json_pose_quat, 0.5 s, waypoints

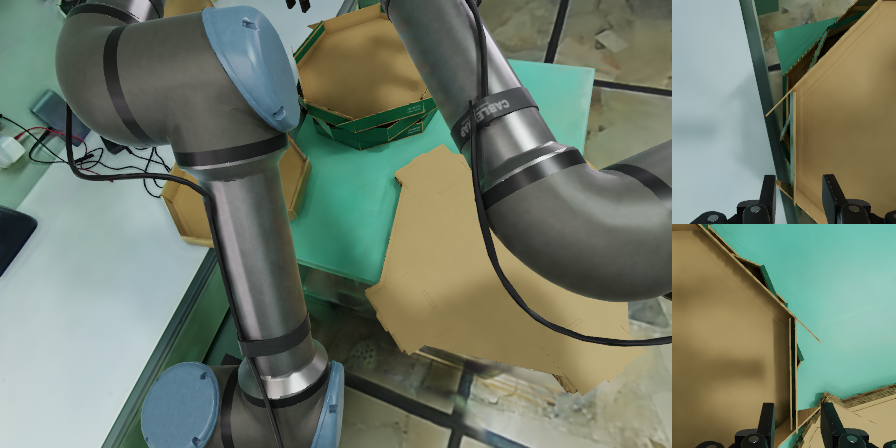R 706 172 215, 0 -1 -100, -19 -98 1, 34. L 761 481 216, 0 0 -100, -18 -98 0, 34. Camera 91 13 751, 35 32 -88, 37 -91 -18
{"right": {"position": [0.706, 0.172, 0.215], "rotation": [0.003, 0.996, -0.094, 0.000], "gripper": 0.034}, "left": {"position": [0.761, 0.481, 0.216], "rotation": [0.001, 0.996, -0.089, 0.000], "gripper": 0.034}}

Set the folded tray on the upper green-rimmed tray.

{"done": true}
